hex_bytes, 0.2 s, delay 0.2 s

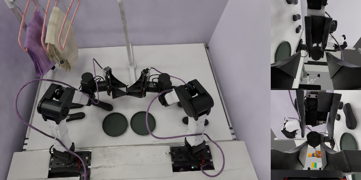R -42 803 462, -99 0 10, 0 100 -2, 32. L -70 812 479, 99 3 16, 2 -100 9, 70. Camera 967, -1 86 50, 100 1 0

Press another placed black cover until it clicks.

8017FC7FF8097FC7FAC067FD8007FF8057F87FC303
